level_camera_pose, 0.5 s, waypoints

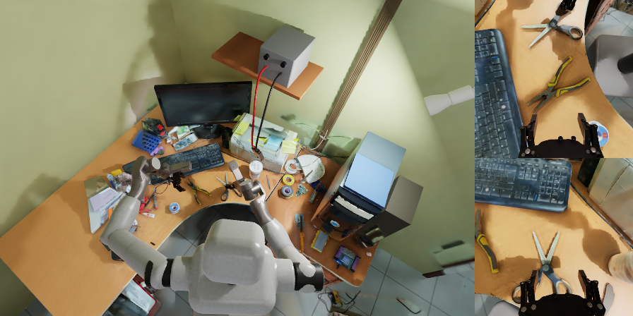R 9 1286 635, -28 80 53, 88 1 47, 70. L -262 1245 607, 45 89 6, 11 1 -99, 70. Camera 1356, 2 85 53, 100 -2 0
R502822409472580553588501547070 L435811402545589506511501401070

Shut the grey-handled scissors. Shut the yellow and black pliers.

R495825411471582549586500550070 L438815403535594495485501401070
